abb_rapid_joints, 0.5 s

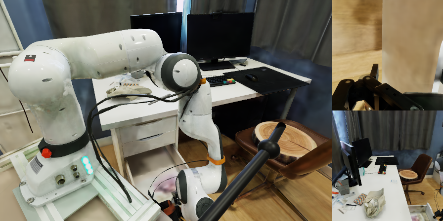R joints -25 83 -18 -103 94 129 -100, 280 -208 -314, 22 50 -84, 32 77 55, 88. Camera -121 -514 523, 62 58 -52, 68 -73 0
MoveAbsJ [-25.1,82.8,-17.7,-103.1,93.7,128.8,-99.5], vmax, fine, tool0;
g_MoveTo 87.9;

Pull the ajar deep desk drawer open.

MoveAbsJ [-24.4,80.1,-17.9,-105.7,93.0,130.2,-98.9], vmax, fine, tool0;
g_MoveTo 87.8;
